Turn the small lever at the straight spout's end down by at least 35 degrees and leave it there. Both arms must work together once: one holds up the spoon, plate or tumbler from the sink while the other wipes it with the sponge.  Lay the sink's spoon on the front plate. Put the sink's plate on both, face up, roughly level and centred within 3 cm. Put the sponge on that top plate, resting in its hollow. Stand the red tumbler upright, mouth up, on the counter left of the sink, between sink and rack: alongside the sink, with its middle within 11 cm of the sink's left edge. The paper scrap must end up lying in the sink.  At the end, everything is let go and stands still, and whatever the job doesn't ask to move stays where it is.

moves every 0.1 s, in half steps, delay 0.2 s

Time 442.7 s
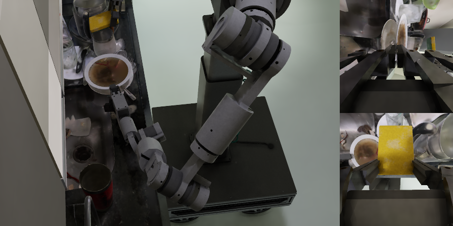C554 R443774553475597494482501598064e469745607 L446806498470533589489406531003e496729365 E500547

hold
L499504506
L499508510498500502498
L500510512
L501508510498500500498
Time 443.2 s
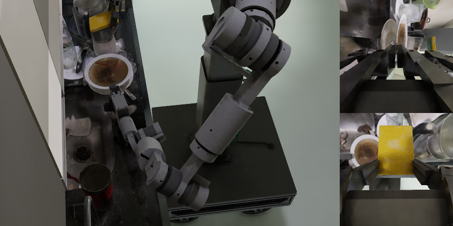C554 R443774553475597494482501598064e469745607 L445807498470534589489406532003e496729365 E500547

L501508508
L501508508496500499498
L499506508
L501506506
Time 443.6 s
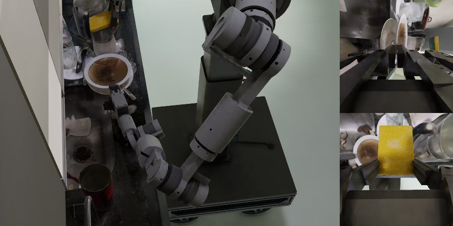C554 R443774553475597494482501598064e469745607 L445808500470535589490406534003e496731367 E500547

L501506506
L501504506498500500498
L499504506
L499506504
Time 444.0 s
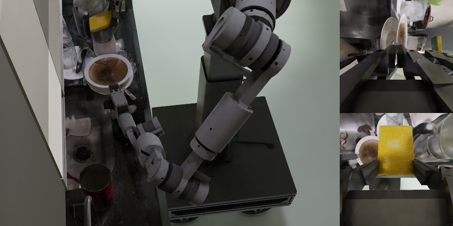C554 R443774553475597494482501598064e469745607 L444809502470537588490407535003e497732369 E500547

L500508500
L500508500
L500506500
L500506500
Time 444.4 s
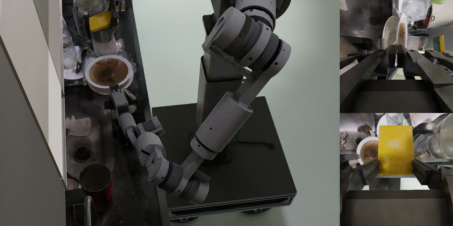C554 R443774553475597494482501598064e469745607 L445811502470537588489407535003e497732369 E500547

L500506500
L500504500
L500504500
hold
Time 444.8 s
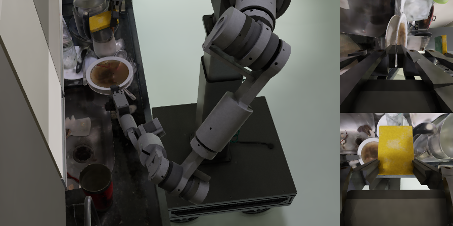C554 R443774553475597494482501598064e469745607 L446813502470537588489407536003e497733370 E500547

hold
hold
hold
L498496502500500500514
L497494504500500500508
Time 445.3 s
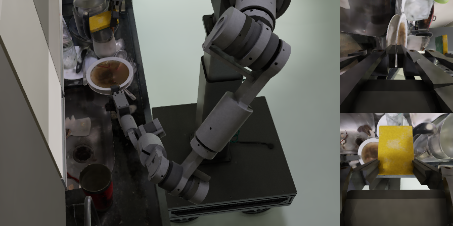C554 R443774553475597494482501598064e469745607 L446813502470537588489407536003e497733370 E500547

L499492504500500500515
L500492502500500500509
L503494490500500500507
Re488494502 L507496477
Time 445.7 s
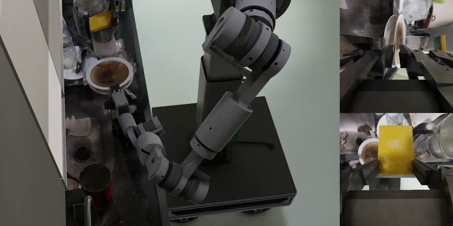C554 R443774553475597494482501598064e469745607 L445811503470537588489407535017e497732370 E500547

Re485494504 L505498480
R501504490 L504500488
R503510478502500502500 L503500492
R504512474499500504500 L503500490
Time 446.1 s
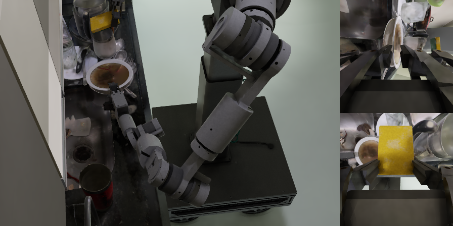C554 R443775553476597495482501598064e469745607 L445809500469536588490407535018e497731367 E500547

R504512474499500504500 L503500490
R504512474499500504500 L503500490
R504512474499500504500 L503500490
R503512476499500504500 L503500492
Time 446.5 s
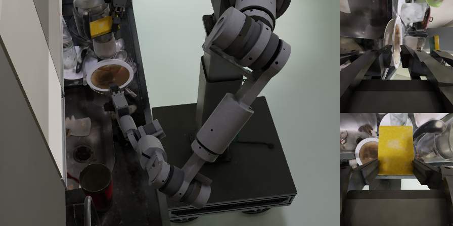C554 R444777548473596495481500598064e470745605 L445809498469536588490407535018e497731366 E500547

R503512476499500504500 L506494487
R503512476499500504500 L507486481
R503512476499500504500 L507484477
R503512476497502504500 L507484477
